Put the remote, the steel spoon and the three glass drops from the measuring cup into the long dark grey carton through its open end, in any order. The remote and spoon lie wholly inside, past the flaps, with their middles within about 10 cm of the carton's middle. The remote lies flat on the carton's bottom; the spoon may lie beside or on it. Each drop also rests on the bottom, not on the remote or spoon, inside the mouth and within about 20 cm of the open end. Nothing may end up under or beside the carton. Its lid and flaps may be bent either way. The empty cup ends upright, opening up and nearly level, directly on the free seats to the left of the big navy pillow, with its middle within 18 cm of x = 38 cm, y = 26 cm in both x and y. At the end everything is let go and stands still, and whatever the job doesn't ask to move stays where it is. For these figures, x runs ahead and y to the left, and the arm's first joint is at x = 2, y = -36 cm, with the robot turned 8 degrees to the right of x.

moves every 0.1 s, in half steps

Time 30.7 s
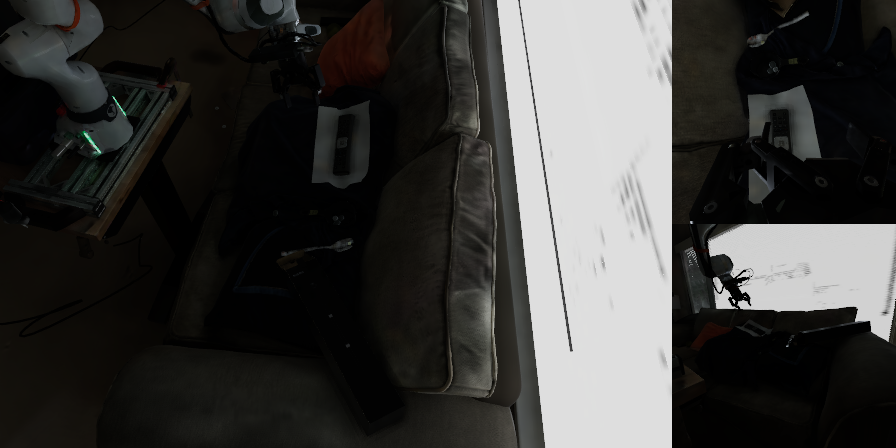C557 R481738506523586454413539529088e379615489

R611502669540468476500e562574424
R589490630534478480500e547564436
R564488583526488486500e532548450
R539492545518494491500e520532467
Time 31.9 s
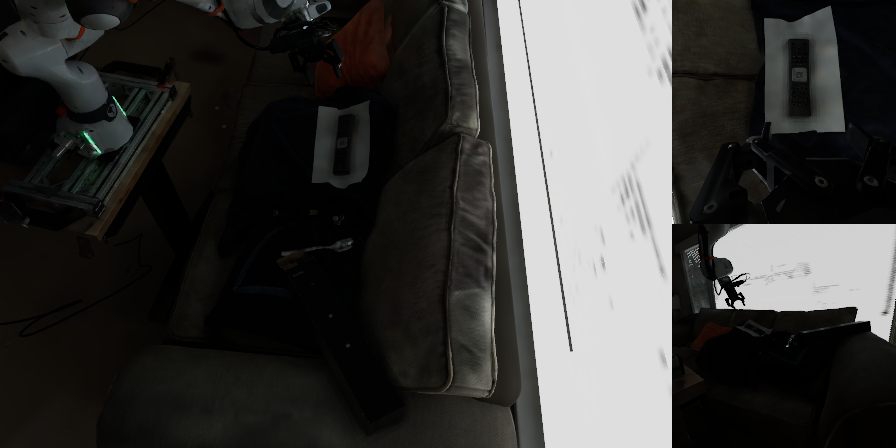C557 R495737527538589473414544525088e386625480

hold
hold
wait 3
R511526499500500500484
R520554496498500499484
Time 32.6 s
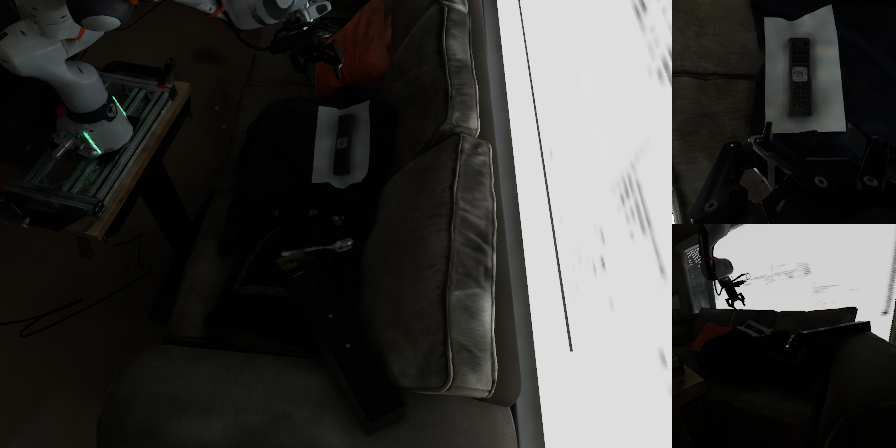C557 R496738526538589474414545525081e387626479

R524568498498500499486
R530586500
R534588501
R535582502499502502500
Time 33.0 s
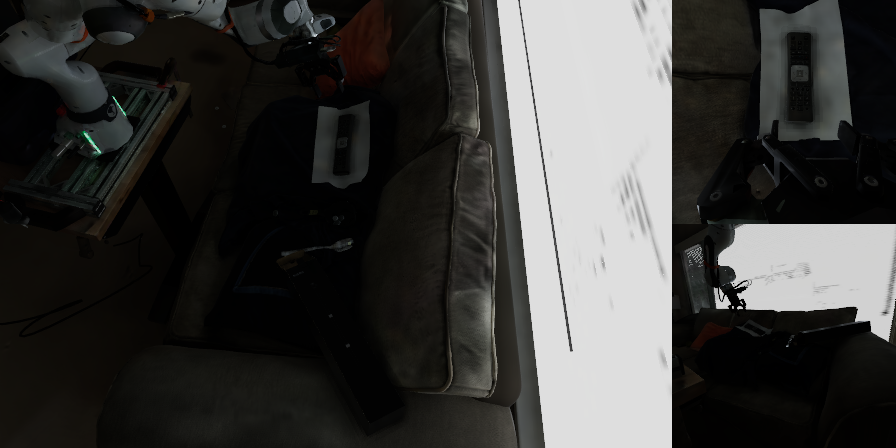C557 R499749526538588473414545525072e393633479

R527558501
R525548502
R523540500
R522538499
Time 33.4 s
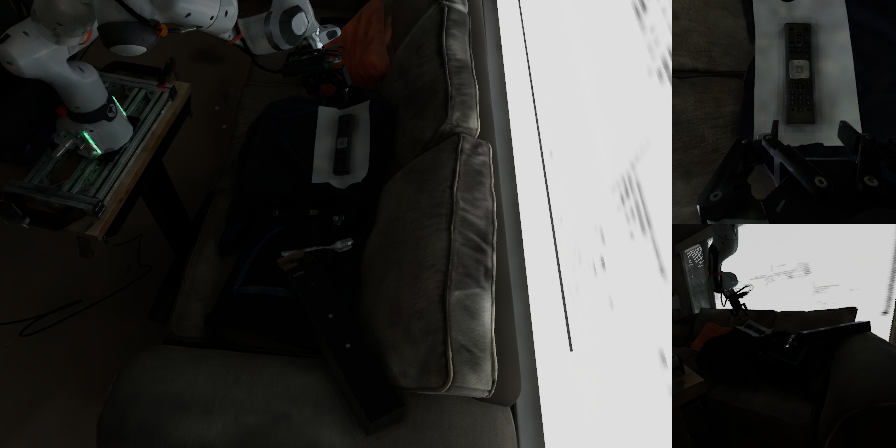C557 R501755526537589474414544526072e397638478

R518536498
R515532499
R513528500
R513526500
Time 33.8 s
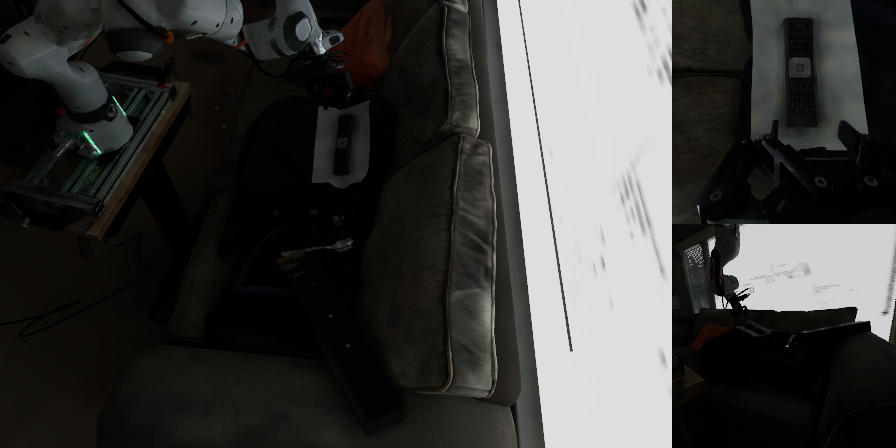C557 R503760526537589474414544526072e399642479

R513524500496500501500
R513524498
R511520499
R507514498
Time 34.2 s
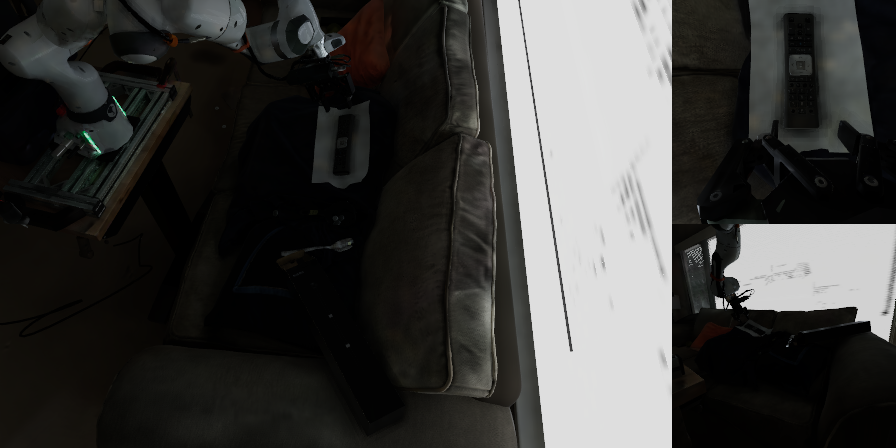C557 R504762526537589474414544526072e401644479

R505510498
R503506497
R504506495
R503506497
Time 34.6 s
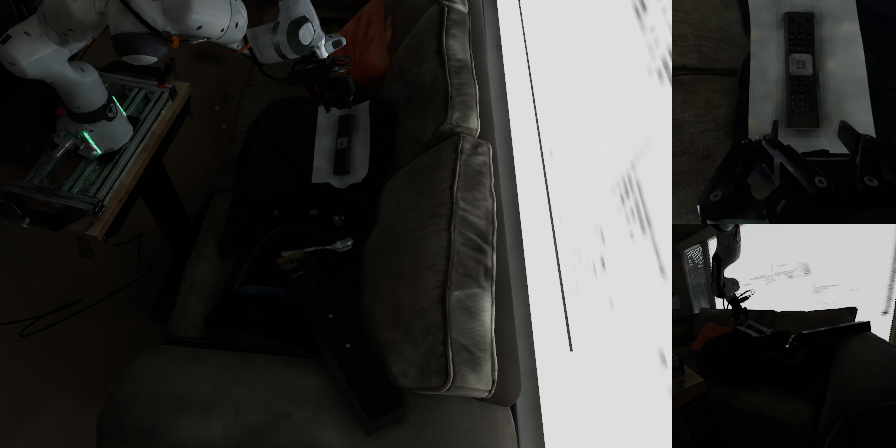C557 R505763526537589473414544526072e401645480

R503504497
hold
hold
R499498497
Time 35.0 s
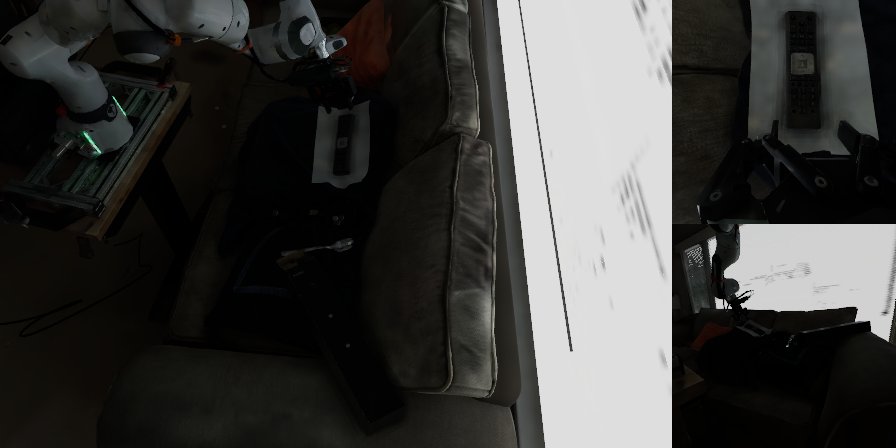C557 R505764526537589472414544525072e402645481

R497498497
R497498497
R497496497
R496496499
R496496499
R496496499
R502510494
R508522490
R510532489
R516536491
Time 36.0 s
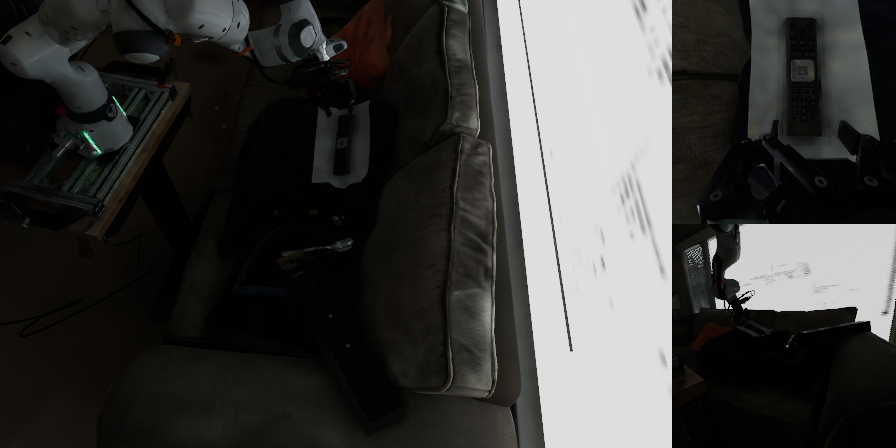C557 R505765523537588470414544525072e402645481

R520538498503498497500
R517532506
R516532508505498498500
R516530508
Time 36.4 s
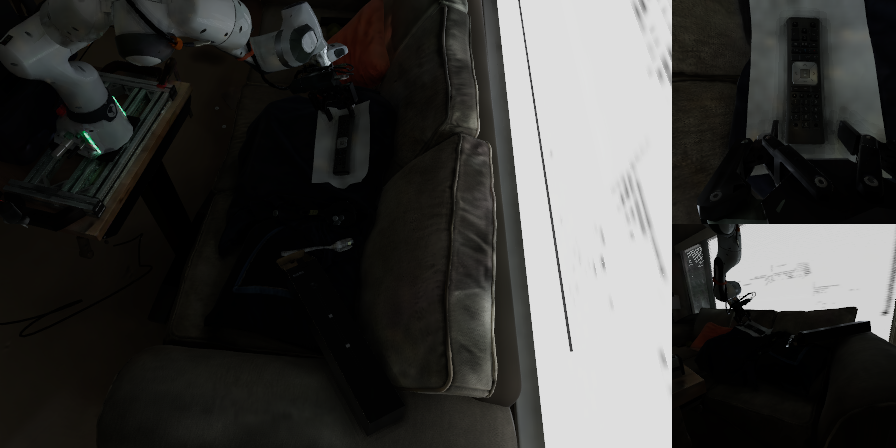C557 R506768522537588470414545524072e403647481

R517530506
R517532506
R517532506505500498500
R514528509505500498500
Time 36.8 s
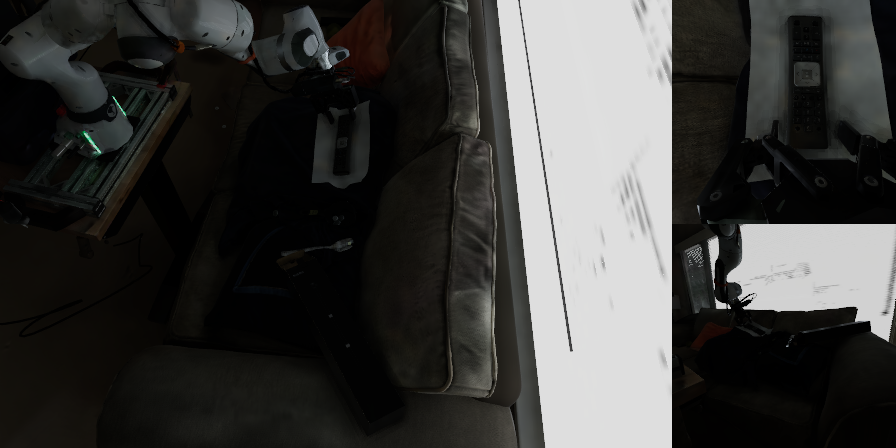C557 R507770521538588470414545524072e404649481

R511524510
R511520512
R511518512
R509516510
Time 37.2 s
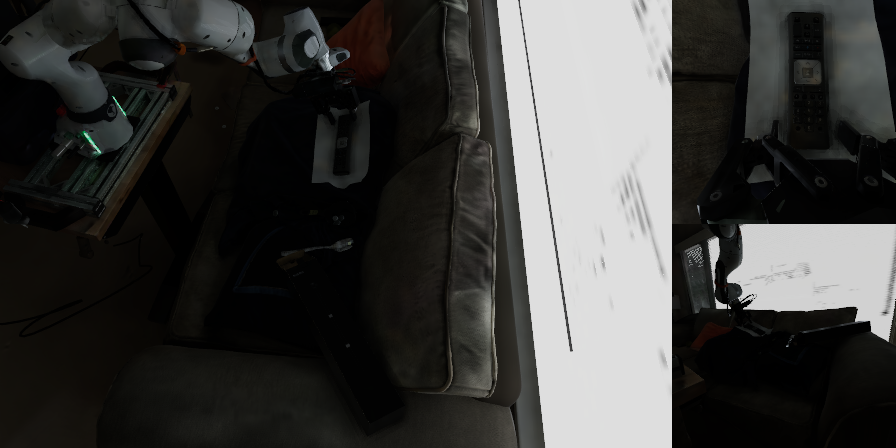C557 R508771521538588471414545525072e404650481

R508516509
R504512506
R503506503
hold
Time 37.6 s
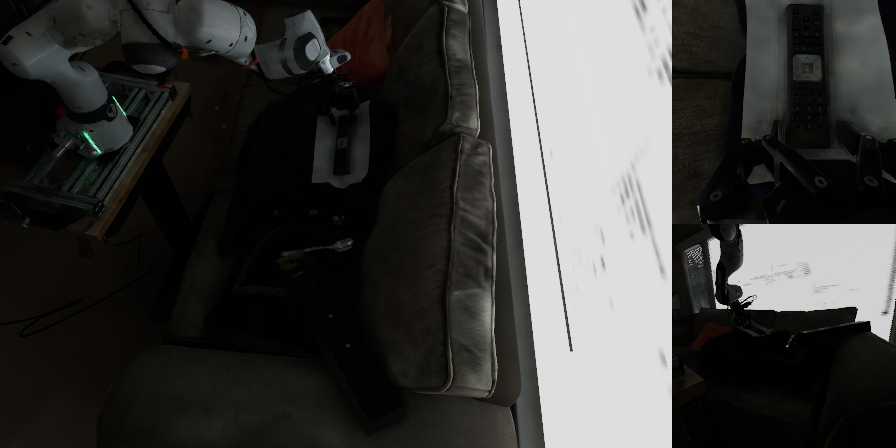C557 R509773522538588472414545525072e405652481

hold
R502500501502500501460
R499498502502500501460
R499498502502500501460
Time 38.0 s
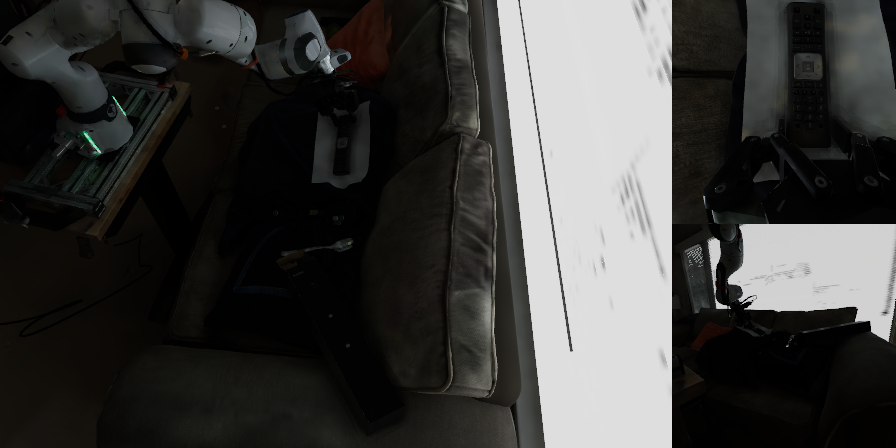C557 R509773522539588472415545525059e405652481

R497498501499500502460
R496498499499500502460
R496498499499500502460
R496498499499500502460
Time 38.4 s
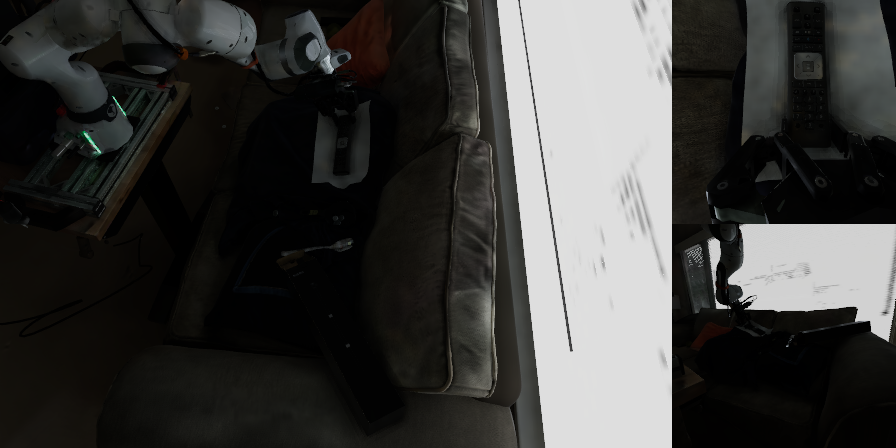C557 R509773522539588473415545526053e405652481

R496498499
R496498499
R496498499
R496498499
R496498499
R496498499
R496498499
R496498499
R496498499
R496498499
R487454506
R477410511
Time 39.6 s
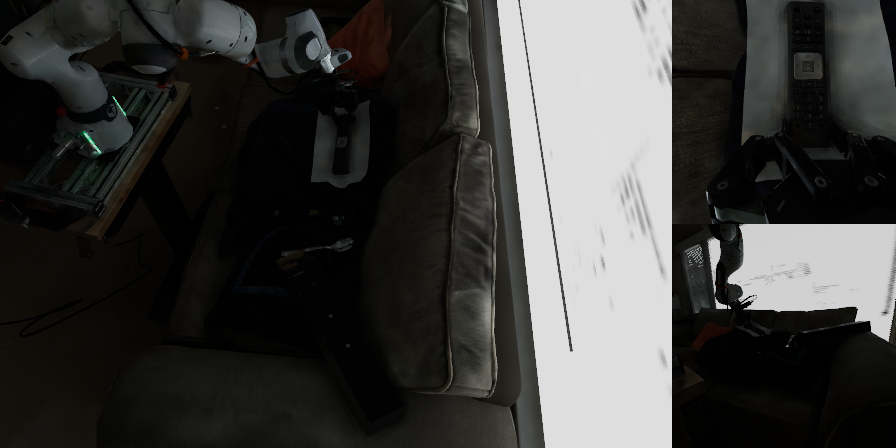C557 R509771523537589473414544526053e404651480

R455388483489498507490
R432382447477496511490
R421414416470496515490
R420446401468496514490
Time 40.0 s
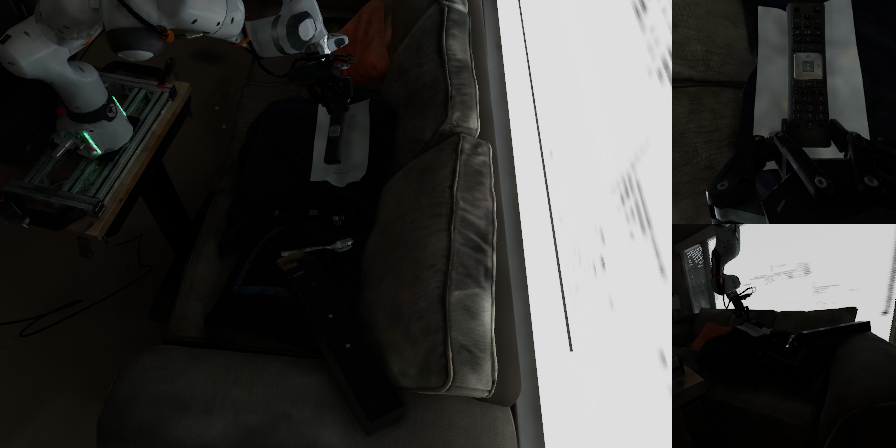C557 R502758519531589467411540523053e399641479

R423472398467496516490
R443484426475498511490
R449488427475498511490
R451488422473498510490
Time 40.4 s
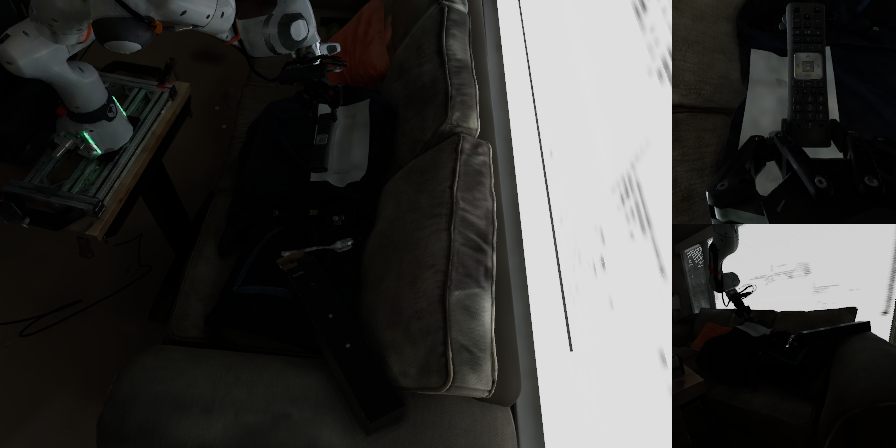C557 R493758508524587457408534517053e396637478

R446486410470496513490
R460482427476496509490
R458480424476498509490
R454480419473498510490
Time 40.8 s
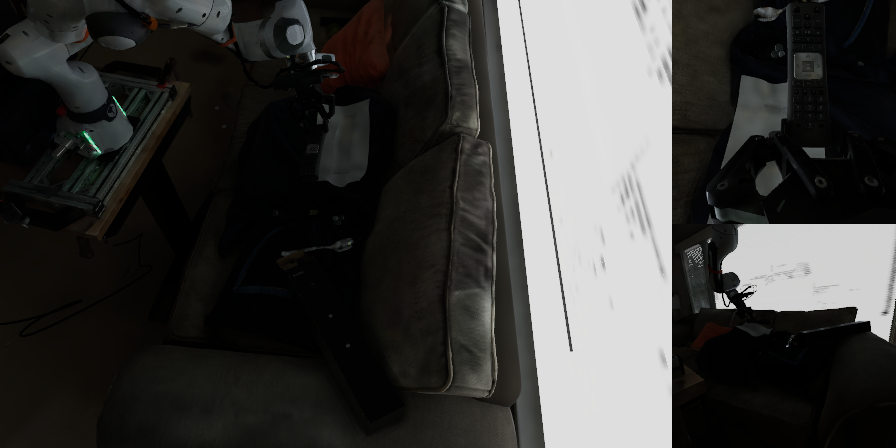C557 R488759499519584449405530514053e394635478

R448482410470498513490
R461482429478496509490
R459482429478496509490
R457480422475496511490
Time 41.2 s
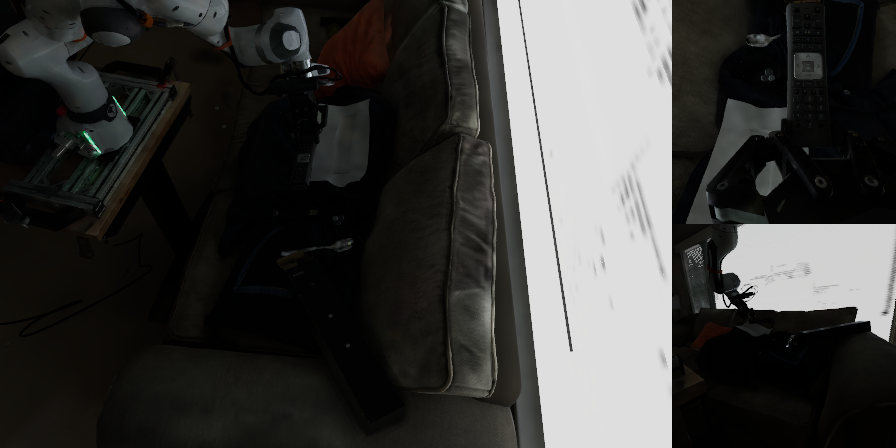C557 R480760488512579440403522510053e393633478

R450480411470496513490
R463480428477496507490
R463480428477496507490
R463478422472494507490
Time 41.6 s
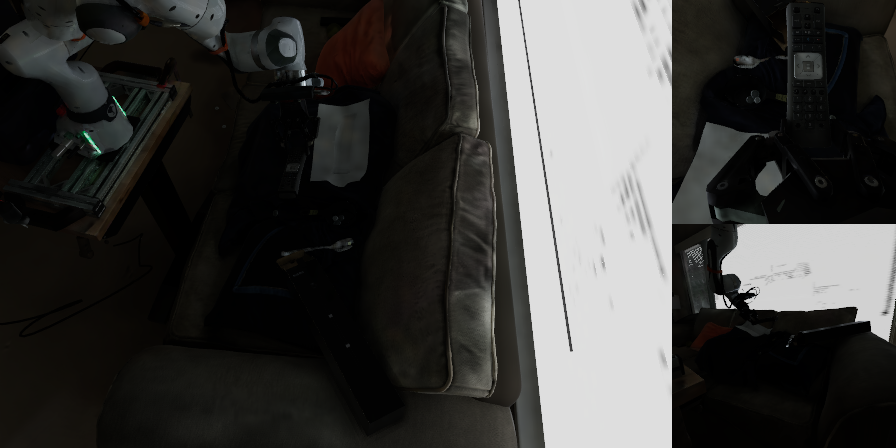C557 R473760479505573432402515508053e392632478

R460478414469494510490
R472480429475492506490
R476480439477492505490
R483478445480492504490
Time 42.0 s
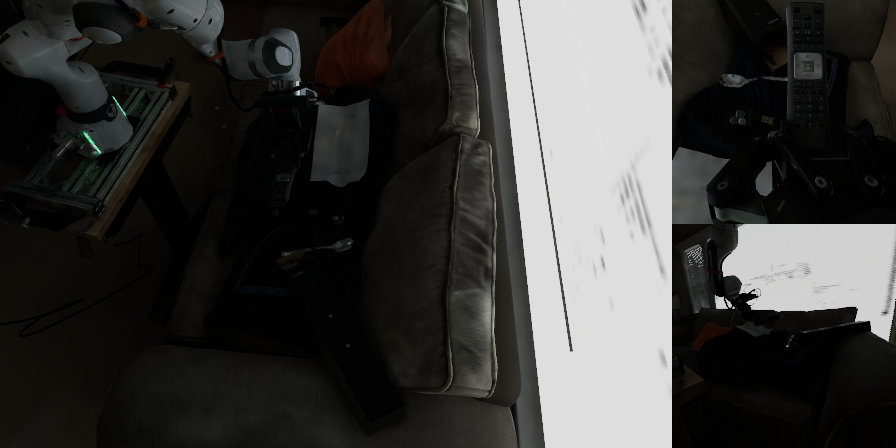C557 R466761469501567426401509507053e392632478

R483476450480492504490
R488476454480492502490
R492476461483492500490
R496476467484492499490
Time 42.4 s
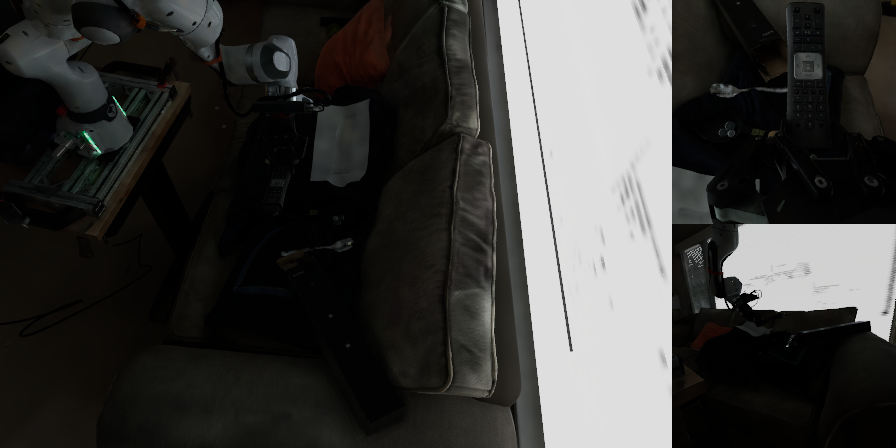C557 R463761464498563422400505506053e392632477

R498476470485492499490
R500476470486492497490
R500476470486492497490
R500476470486492497490
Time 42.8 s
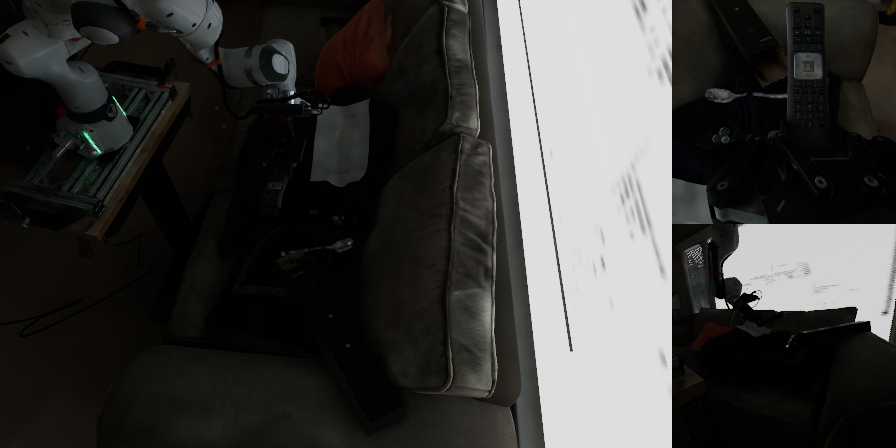C557 R461761461498560420400503505053e392632477

R501476477488494498490
R506476483489494496490
R509476486491494495490
R510476489491492495490
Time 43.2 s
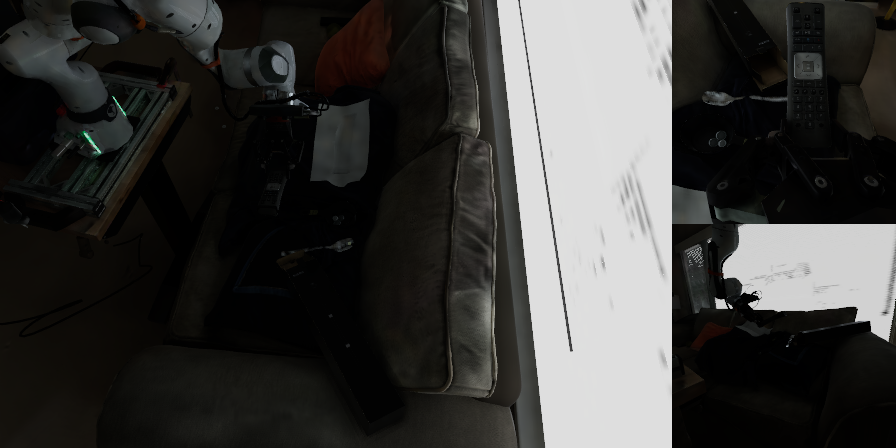C557 R460761460497559419400502505053e392632478

R510478489491494495490
R511478487491494495490
R508480490493494496490
R504486493495496496490
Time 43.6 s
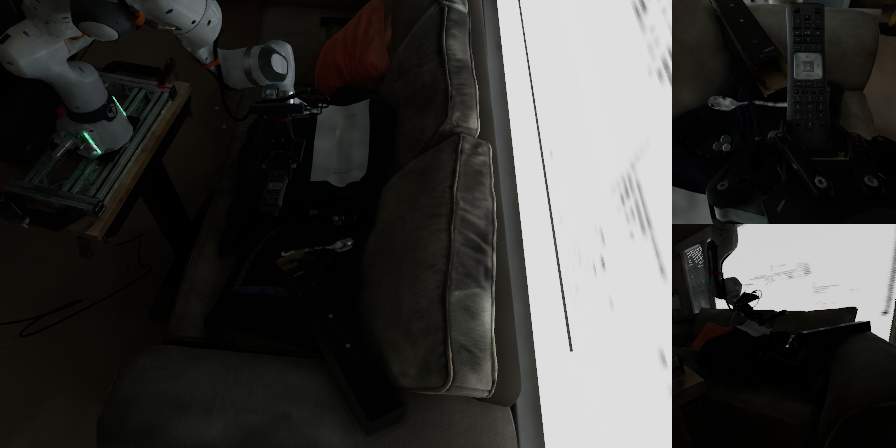C557 R462759459500556417400503503053e391631479

R501492498
hold
R499504502
R501506503
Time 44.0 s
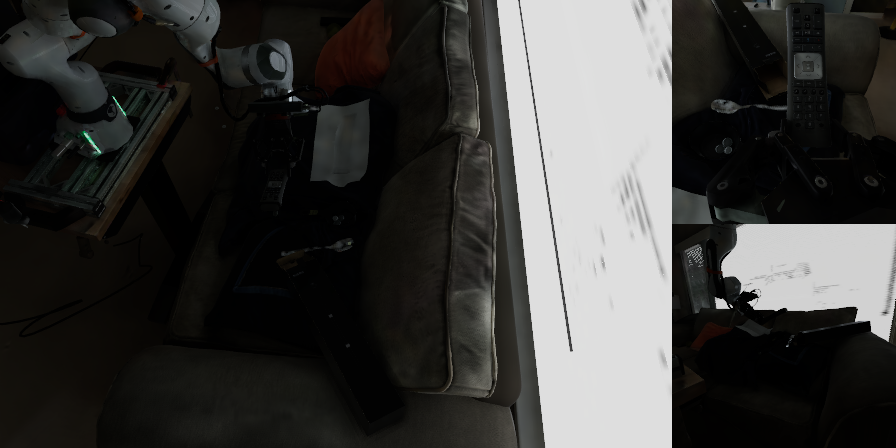C557 R462757459501555416400504502053e391630480

R502508501
R504506501
R503506503
R503506503
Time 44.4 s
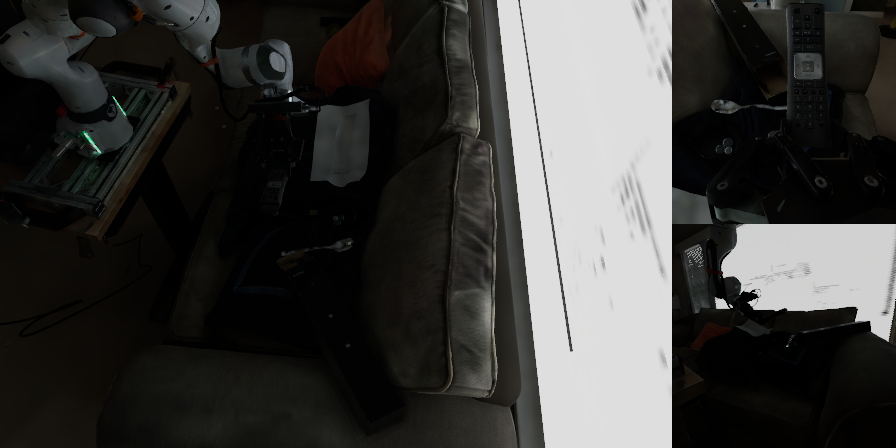C557 R462757459501555417400505502053e391630480

R502506501
R502504501
R502504501
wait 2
R492518499511490504490
R482532498521480507490
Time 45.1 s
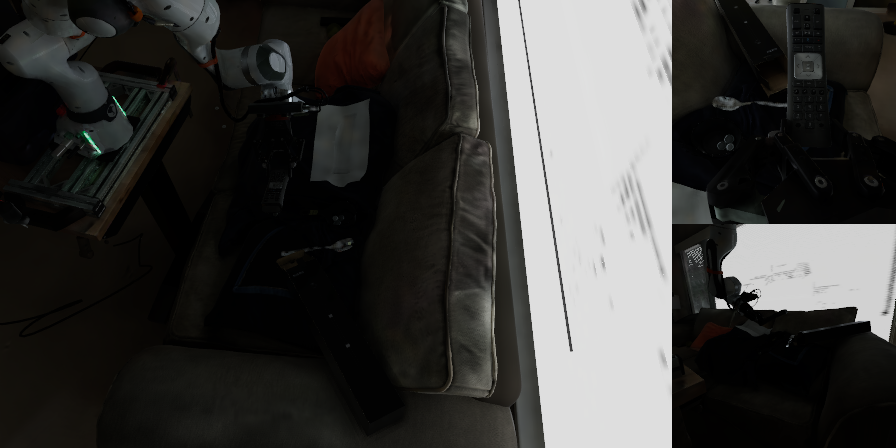C557 R462759460503558418400505500053e390630479

R467540491526472511490
R456536485529468514490
R452530486528466516490
R453524488528464516490
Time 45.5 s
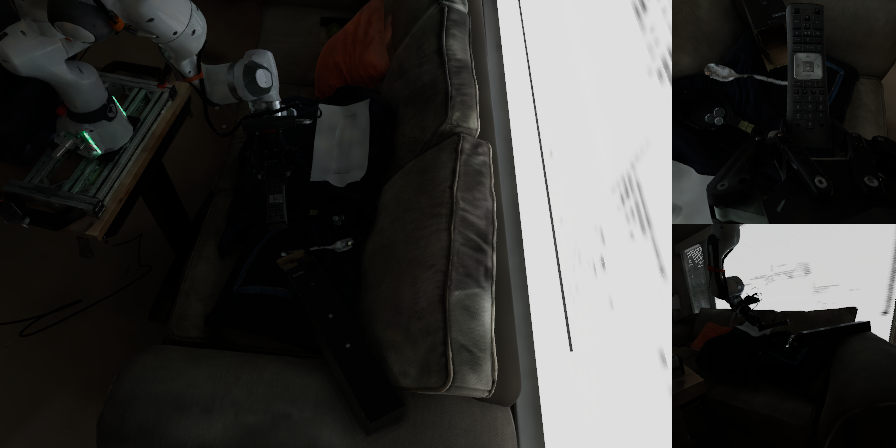C557 R458768458511570430401501486053e385628473

R454520493527464514490
R455520495527464514490
R456524491527464514490
R462522489525466513490
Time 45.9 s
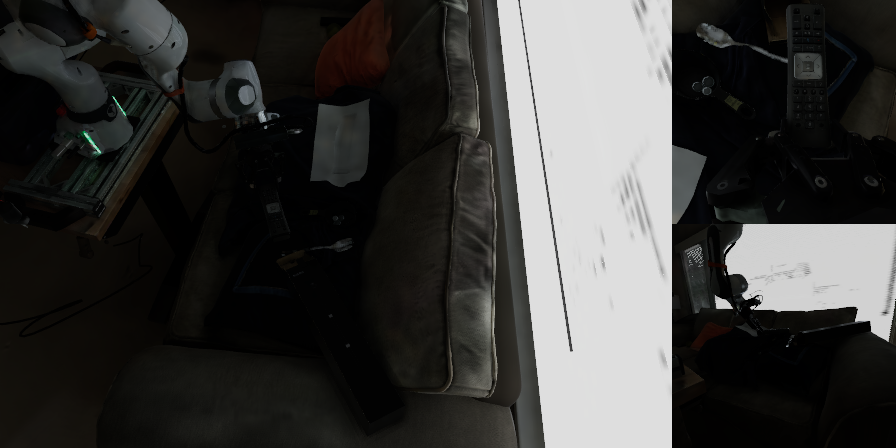C557 R452774457517581444405498469053e379626467

R472514490518474510490
R484510486512480508490
R494506487509484505490
R500506487507486504490
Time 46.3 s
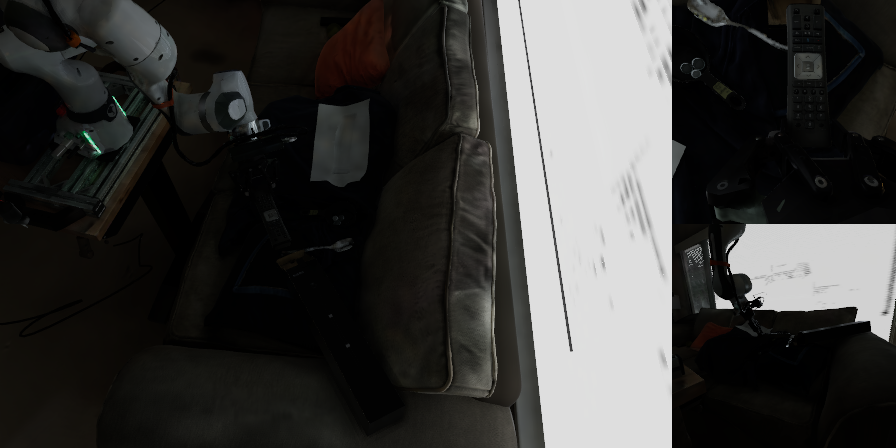C557 R449777455518586452408497461053e375626463

R503508486505490504490
R505508485505492504490
R509512486506492502490
R511514487506492502490
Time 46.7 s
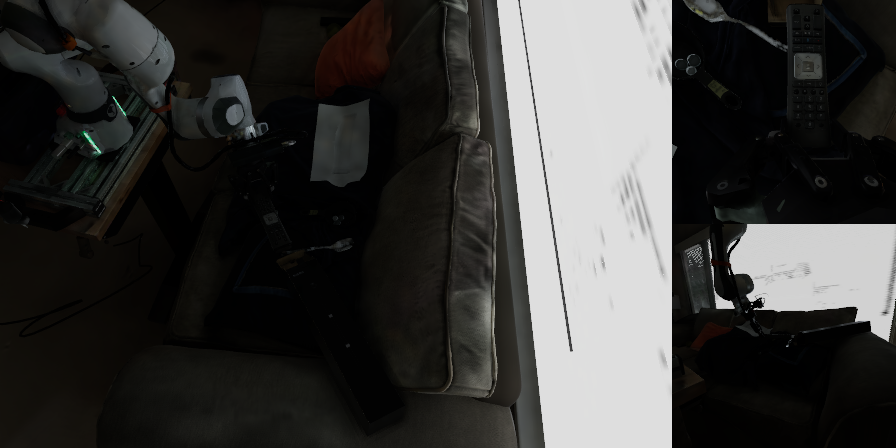C557 R448779453518587453409496458053e375627462

R510512489506492502490
R509510492506494502490
R510504495504494501490
R510502497
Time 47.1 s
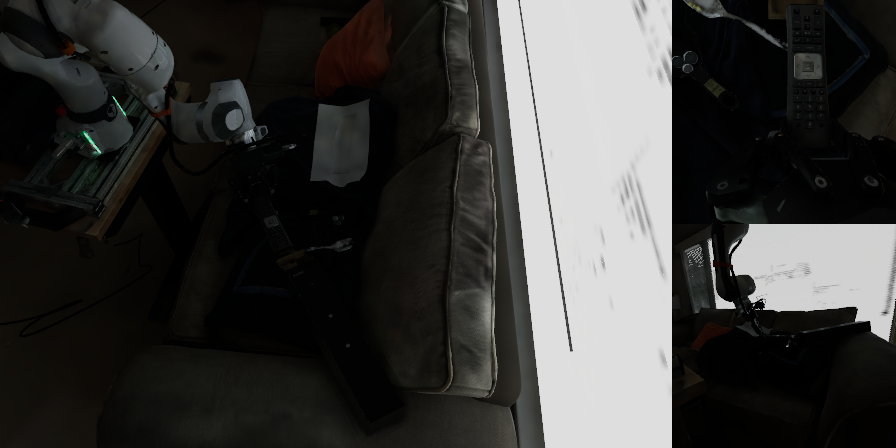C557 R448780452518587455410496456053e375628460

R509500499
R509500499
R507500498
R505500498
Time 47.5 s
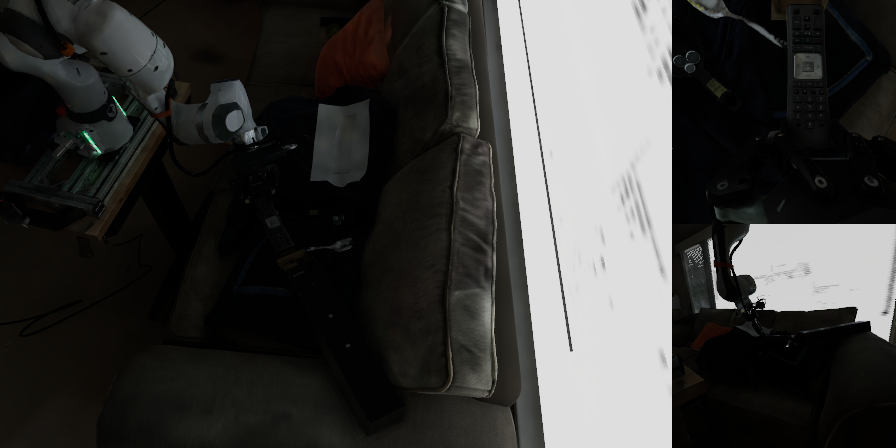C557 R449780452519588455411496455053e375628460

hold
R503500503
R502498505
R502498505
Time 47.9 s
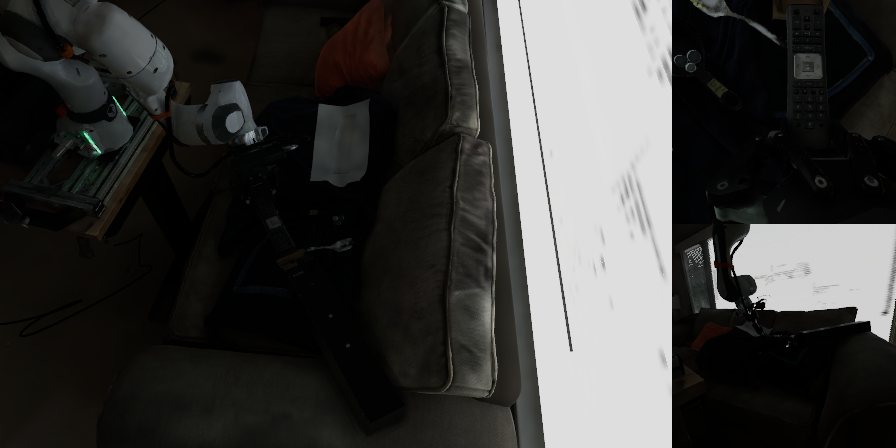C557 R449780452519588456411497454053e374629459

hold
hold
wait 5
R510500478
R519502458
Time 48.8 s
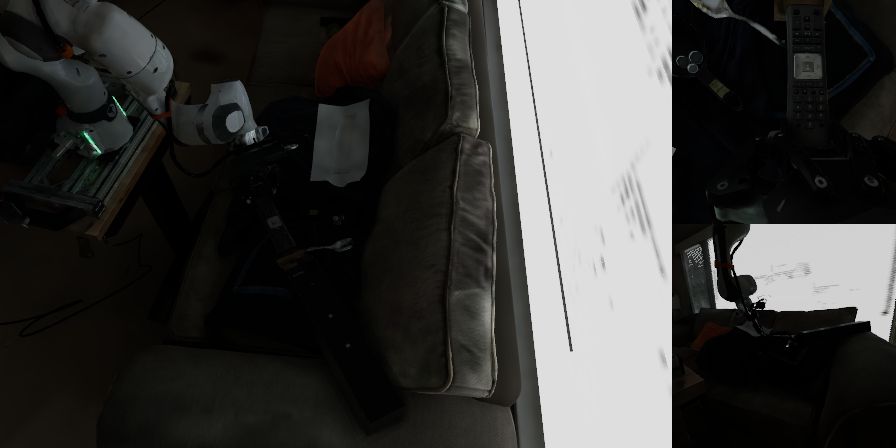C557 R450780451519588456411497454053e374629459

R529504440
R533510433
R534514431
R536516432
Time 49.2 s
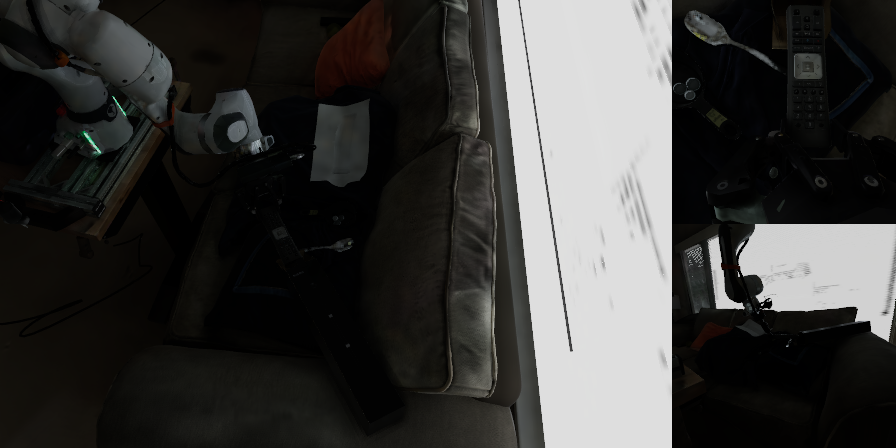C557 R455779441520587454411496455053e374631456

R541514430506502500490
R547510425506504500490
R535510447506502500490
R536510449
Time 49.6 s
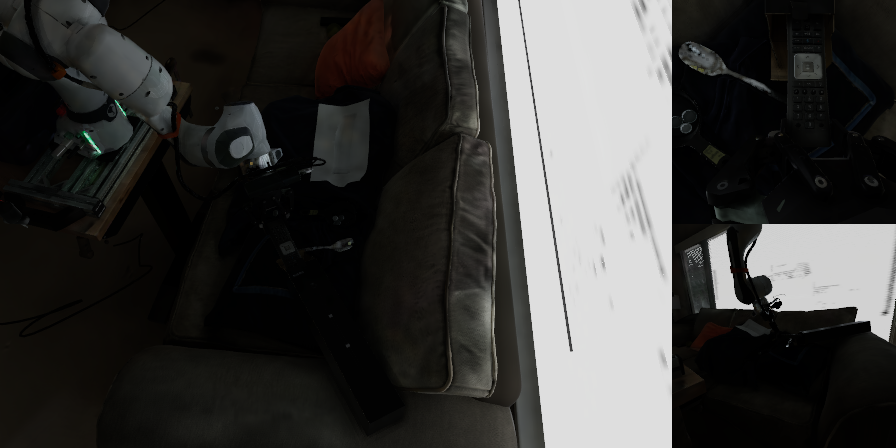C557 R460779430519587454410497456053e374635452

R535510455
R533508454504502501490
R536508464504508499490
R536510476504512499490
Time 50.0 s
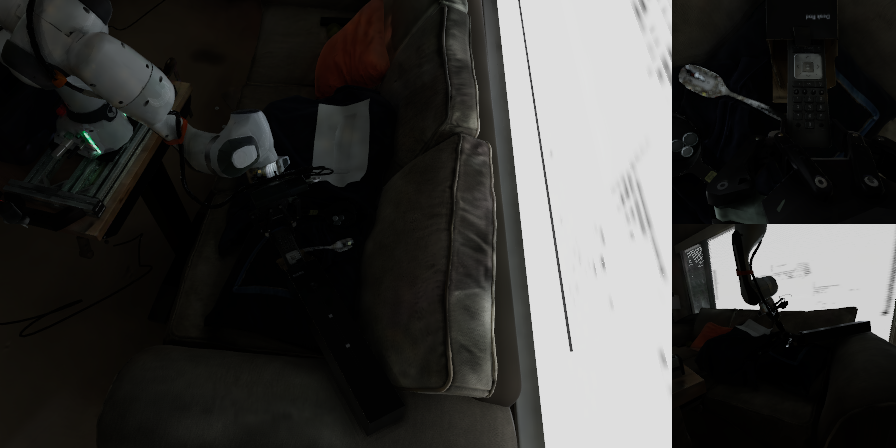C557 R465779423519587454409497458053e374638451

R535510484504512499490
R525510494503510499490
R523510501502510501490
R518510508502512501490
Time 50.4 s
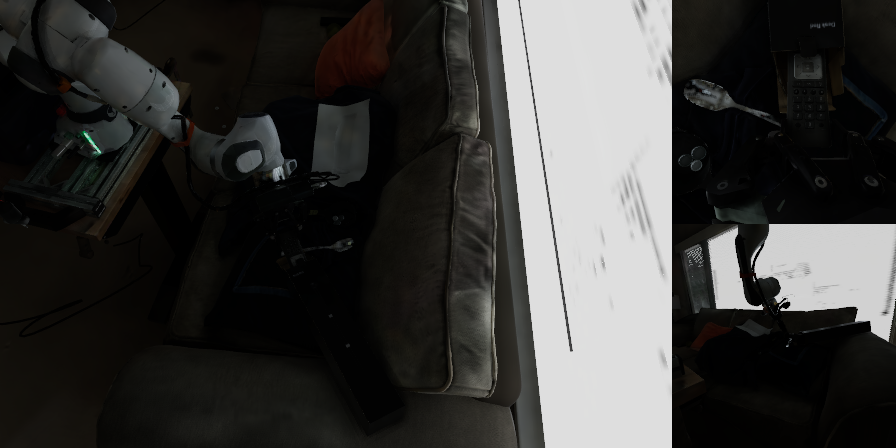C557 R468779422518588455408499461053e375640450

R520508511500516500490
R521506512500516500490
R523506514501518498490
R520506511501516498490
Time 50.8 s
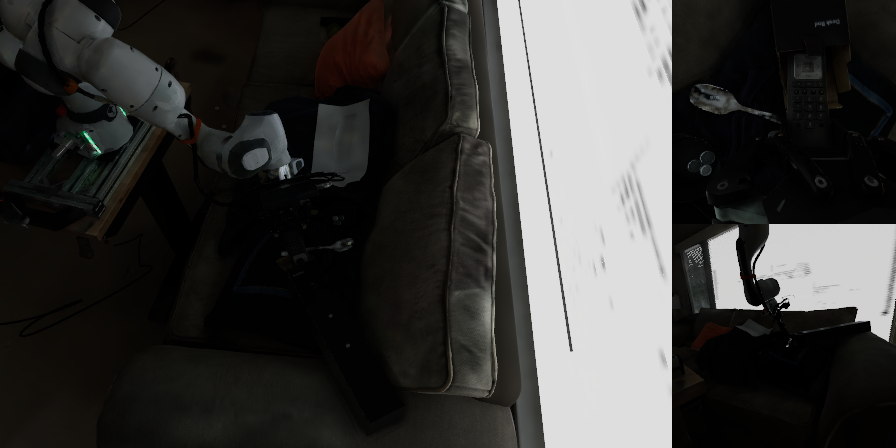C557 R471779423516588455406500467053e377642450

R514506509500514500490
R507506504500510500490
R503506503500508500490
R501506503500506500490
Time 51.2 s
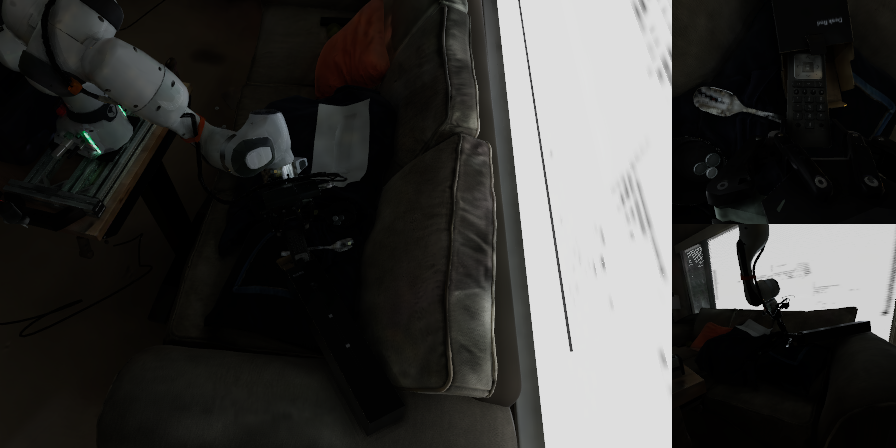C557 R472780423515588455405500469053e378642451

R501506503500506500490
R501504503
hold
hold
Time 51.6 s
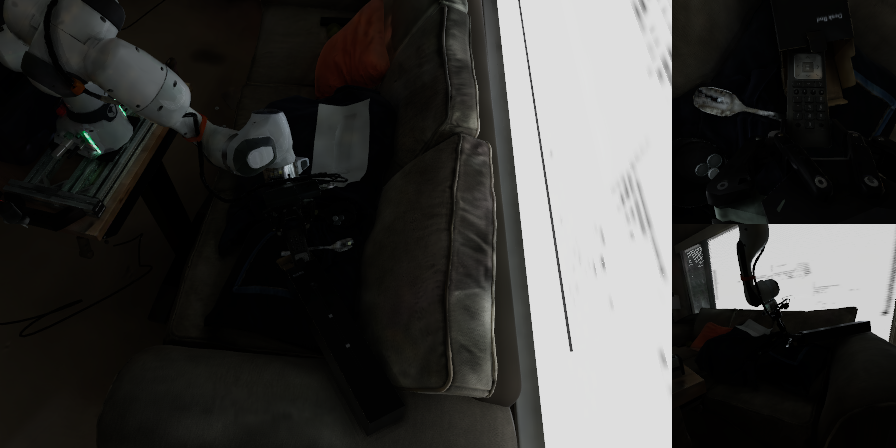C557 R472780424514588455404501472053e379643451

hold
R498502495
R499500497
hold
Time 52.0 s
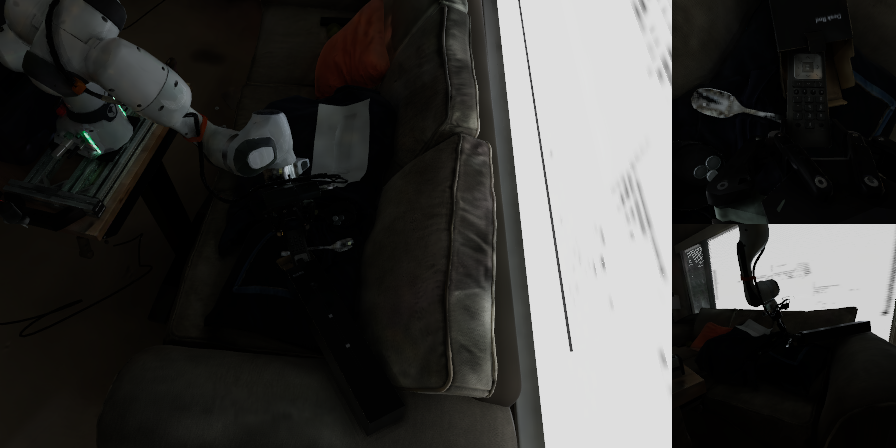C557 R472780424514588454404500472053e379643451

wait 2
R489498490497488501490
R477496480497478503490
R471494469497468503490
R464490464497464503490
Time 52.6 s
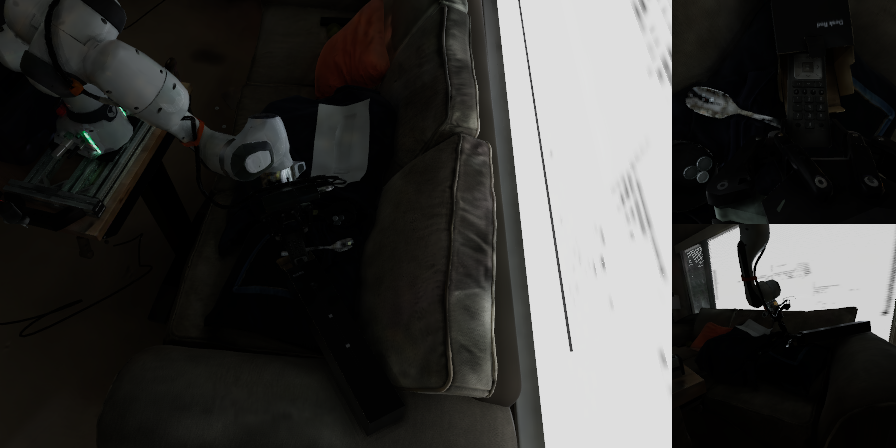C557 R471781421516587454406499465053e379643450

R474488459497470503490
R487488458497478503490
R504490457497484501490
R519492456496488499490
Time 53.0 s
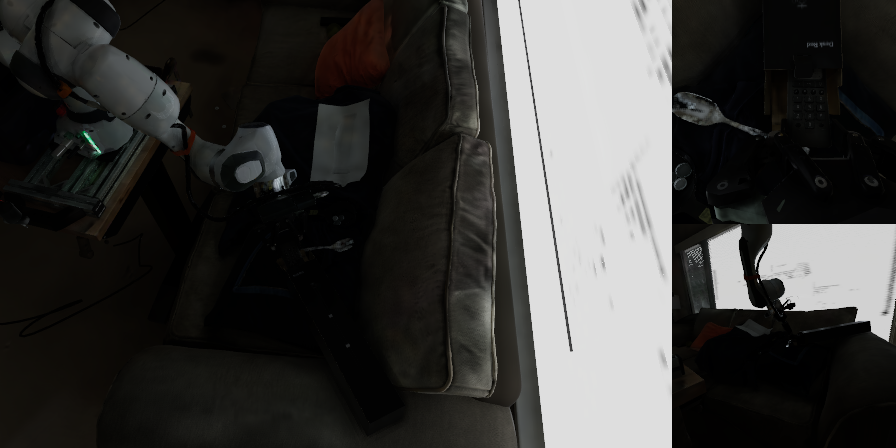C557 R469780413518587453409496458053e376643449

R519496469499490497490
R517510474495490496490
R516522478491490495490
R513528479490490492490
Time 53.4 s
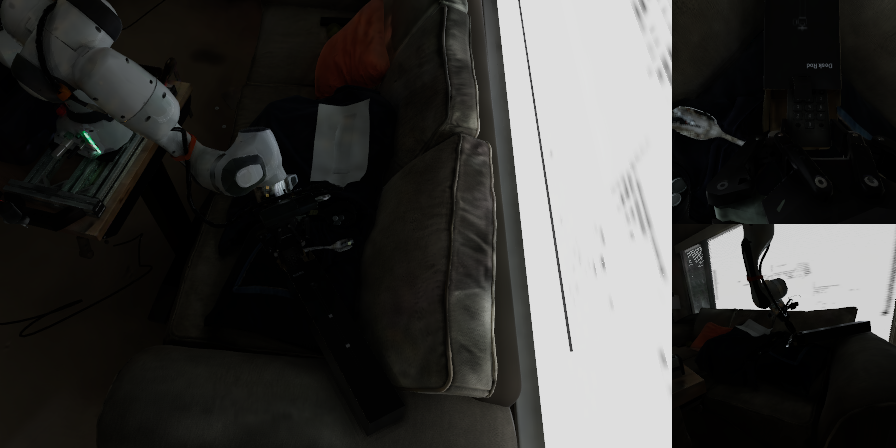C557 R471780409521584451411496455053e377644448

R513524487492494493490
R512522489492494493490
R512518489492496493490
R511518487490496492490
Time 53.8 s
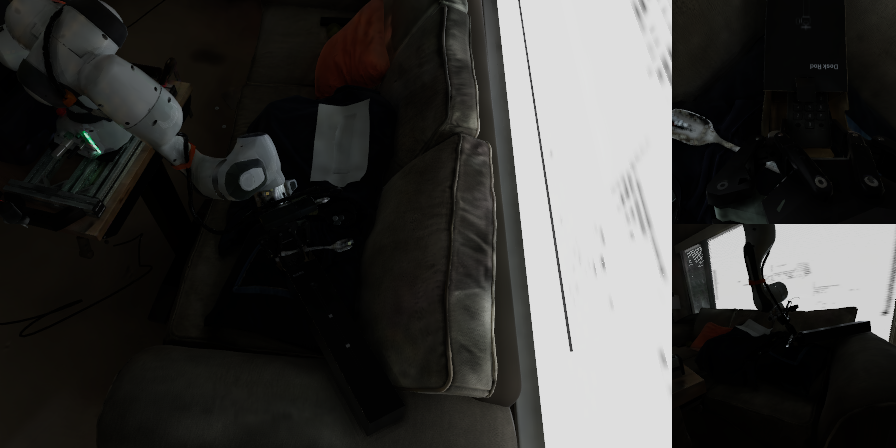C557 R472783407524582448411496454053e378647447

R509518486490496492490
R507520486489496494490
R506518487489496494490
R507512492493498496490
